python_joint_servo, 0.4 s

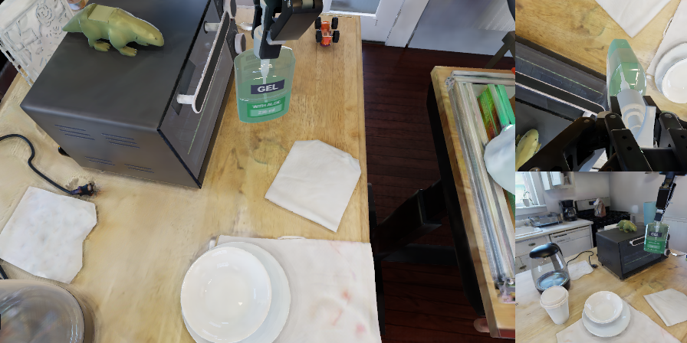R joints -6 -13 10 -127 5 123 -17, 517 52 321, 14 5 -99, -32 95 0, 28. Camera 509 346 574, 2 -46 -89, -100 -7 1
arm.servo_j([-0.097, -0.230, 0.169, -2.225, 0.089, 2.144, -0.296])
arm.gripper.move(0.028)

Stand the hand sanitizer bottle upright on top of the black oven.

arm.servo_j([-0.097, 0.128, 0.175, -1.677, 0.012, 1.941, -0.226])
arm.gripper.move(0.000)
